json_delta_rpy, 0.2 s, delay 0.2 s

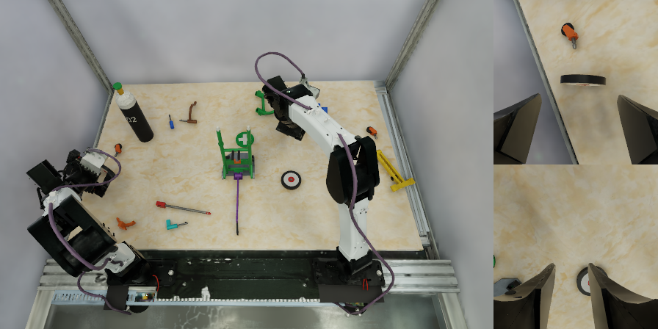R 415 -169 133, 41 -35 -84, -55 -83 8, 36. L 305 479 97, 85 -15 -51, -40 -81 -43, 88. Camera -158 -46 946, 49 4 -87, 1 -100 -4

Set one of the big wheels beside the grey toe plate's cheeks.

{"right": {"grip": 0.42}, "left": {"position": {"x": 0.3, "y": -0.4, "z": 0.1}, "rotation": {"roll": -0.1, "pitch": -0.2, "yaw": -0.1}, "grip": 1.00}}
